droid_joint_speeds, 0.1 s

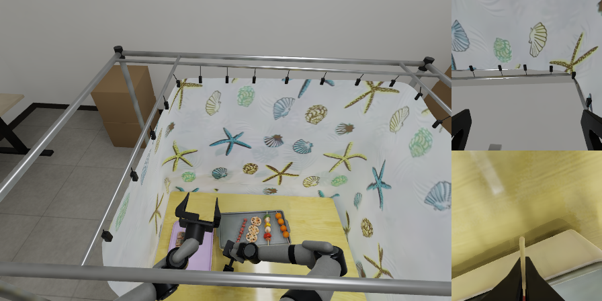R joints -63 36 -98 -111 -45 15 -53, 340 -23 75, 23 6 -97, 32 94 13, 1. L joints -147 88 -125 -149 -87 14 -45, 324 100 578, 99 -8 13, 7 99 10, 89. Camera -65 16 1212, 69 2 -72, 6 -100 2

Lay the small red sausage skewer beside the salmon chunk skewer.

[-0.06, 0.05, 0.02, -0.08, 0.04, 0.00, -0.04, 1.00, 0.00, 0.00, 0.00, 0.00, 0.00, 0.00, 0.00, 0.01]
